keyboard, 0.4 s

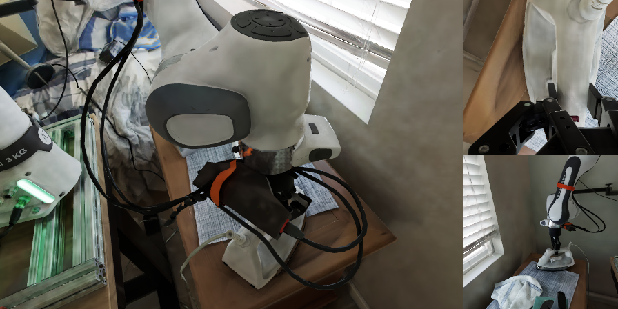R 22 438 248, -1 100 0, -77 -1 63, 35. Camera 551, -9 74 67, 99 12 0

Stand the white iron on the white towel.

> d1 r43 w5 x35
